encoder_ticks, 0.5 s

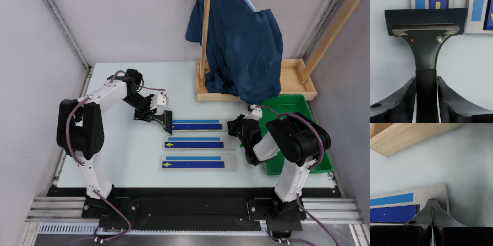R joints 20 109 22 67 9 34, 370 -174 28, 92 18 -34, -1 -88 -48, 0. L joints -11 112 82 -52 29 75, 371 183 75, 4 -51 -86, -100 -4 -2, 28. Camera -126 11 858, 51 2 -86, 1 -100 -2
2277,3286,2295,2805,2151,2431,0,1926,3319,2980,1456,2379,2906,28

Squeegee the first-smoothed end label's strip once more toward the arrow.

2274,3288,2292,2792,2143,2428,0,1959,3287,2956,1388,2361,2970,0
